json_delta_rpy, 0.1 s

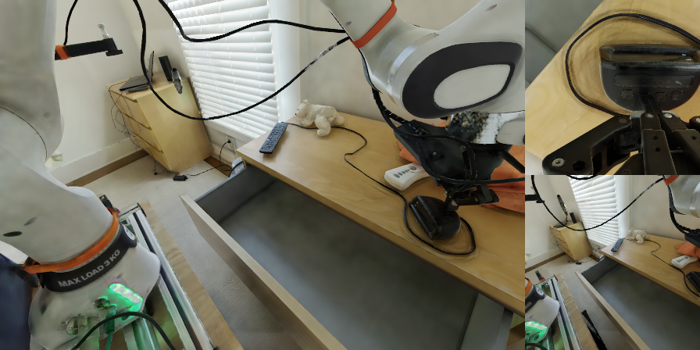R 565 -381 60, 9 -10 -99, 69 73 -1, 0. Camera 122 -391 420, 44 65 -62, 76 -64 -13

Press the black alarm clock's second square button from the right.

{"arm": {"position": {"x": 0.1, "y": -0.1, "z": -1.4}}}
